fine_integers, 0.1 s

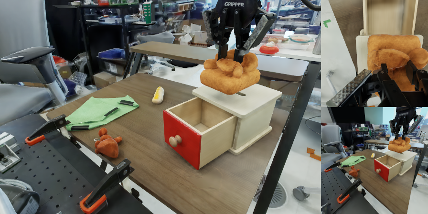R 606 -180 199, 2 1 -100, 18 98 2, 34. Camera 233 -353 325, 60 62 -51, 69 -72 -5
60562,-18044,19885,2806,31094,231,3407

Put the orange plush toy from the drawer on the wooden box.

63641,-18630,18999,2961,31323,-1,16
